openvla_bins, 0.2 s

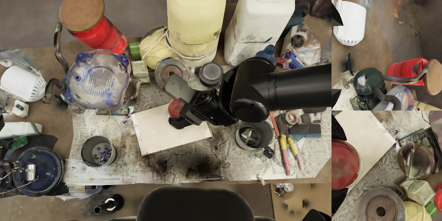R 39 -4 781, -37 2 93, 49 -84 22, 75. L -503 -6 716, 41 -53 74, 89 42 -19, 94. Camera 868, -7 -29 -95

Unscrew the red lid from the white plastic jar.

128 129 131 128 128 128 90 128 128 128 128 128 128 255
